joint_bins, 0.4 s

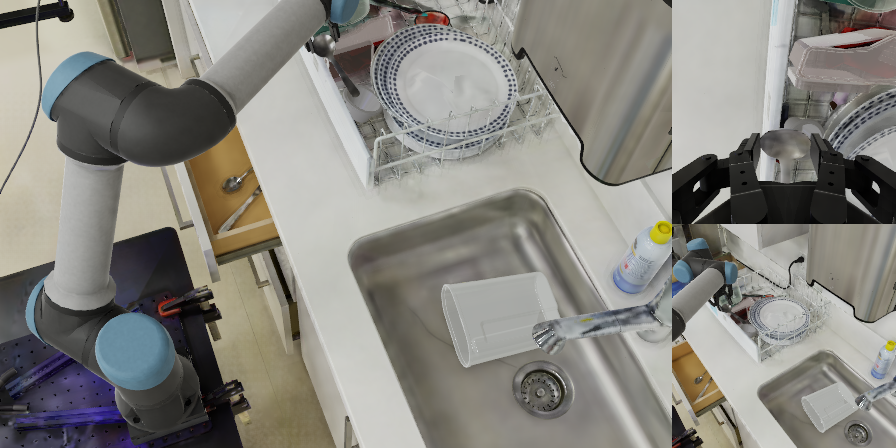R joints -142 -60 67 -96 -104 303, 498 493 184, 14 -19 -97, 99 11 12, 43. Camera 132 -587 1419, 17 47 -86, 94 -34 0

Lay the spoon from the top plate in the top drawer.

133 126 131 132 129 129 8
